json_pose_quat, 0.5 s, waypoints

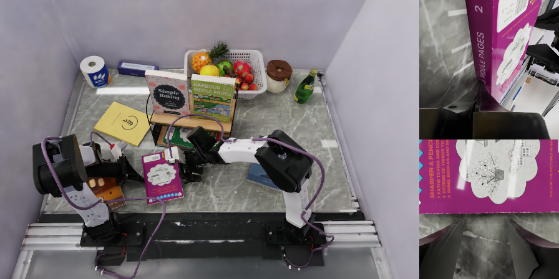R 219 77 27, -15 72 -68, 98 22 1, 59. L 204 236 16, 22 -80 -56, 11 -55 83, 0. Camera -185 2 969, 51 -2 -86, -1 -100 2
{"right": {"position": [0.219, 0.077, 0.027], "rotation": [0.311, -0.571, -0.716, -0.254], "gripper": 0.059}, "left": {"position": [0.204, 0.236, 0.016], "rotation": [0.462, 0.878, 0.099, 0.073], "gripper": 0.000}}

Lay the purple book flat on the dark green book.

{"right": {"position": [0.219, 0.078, 0.026], "gripper": 0.060}, "left": {"position": [0.203, 0.224, 0.015], "rotation": [0.483, 0.867, 0.102, 0.074]}}
